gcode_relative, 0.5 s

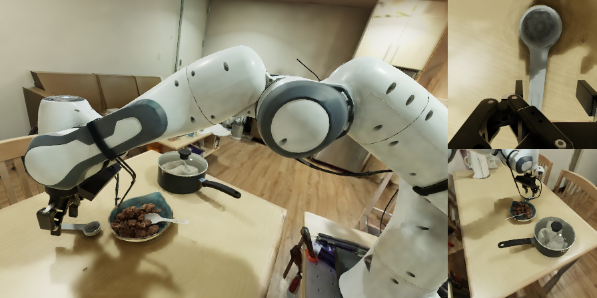R 774 158 36, 7 5 -100, -38 92 2, 62. Camera 314 417 511, 25 -88 -40, -92 -35 20

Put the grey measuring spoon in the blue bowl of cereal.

G91 G1 X-3.7 Y-5.4 Z-13.2 A-0.2 B0.3 C0.2 S61.3
